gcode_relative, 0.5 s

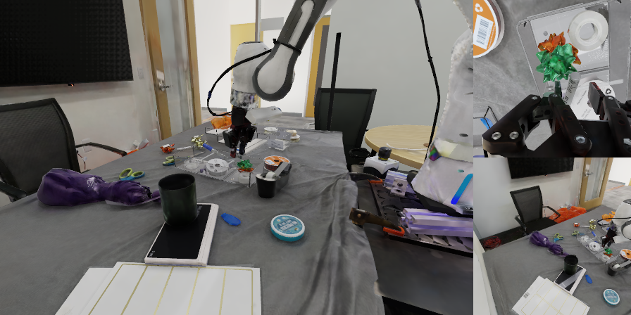R 572 -34 86, 15 -6 -99, 39 92 1, 40. Camera 298 636 354, 36 -86 -37, -92 -38 -1

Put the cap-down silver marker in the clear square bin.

G91 G1 X-0.9 Y0.2 Z-14.1 A0.0 B0.0 C0.0 S39.4
